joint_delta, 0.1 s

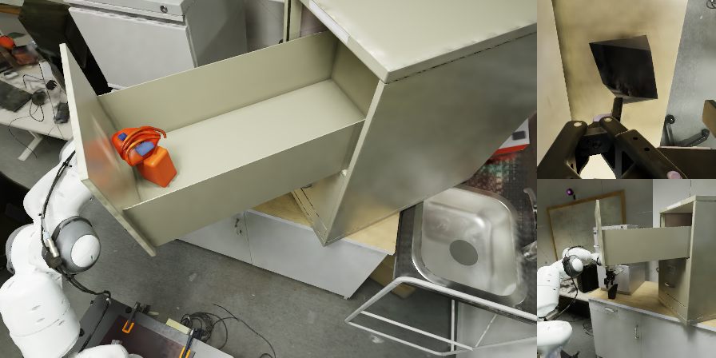R joints 36 36 -30 -75 26 107 -93, 694 223 137, 0 14 -99, -99 -11 -2, 75. Camera 168 -448 1099, 51 22 -83, 39 -92 -1

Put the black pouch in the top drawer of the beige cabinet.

R477523508547508462489499
